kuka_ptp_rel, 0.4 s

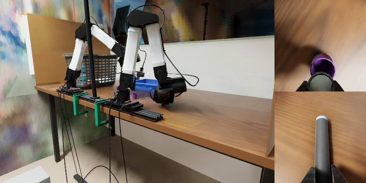R joints -54 100 21 0 -57 -71, 234 -334 13, 74 40 -54, 44 -90 -6, 14. L joints -62 111 74 -34 1 -1, 202 -124 65, 15 -29 -95, -88 -48 0, 20. Camera -519 -792 242, 74 64 -20, 66 -75 0

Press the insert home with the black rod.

R: GRIP(7.6)
L: PTP_REL {A1 0.09, A2 0.69, A3 0.16, A4 0.76, A5 0.06, A6 0.28}
L: GRIP(13.8)
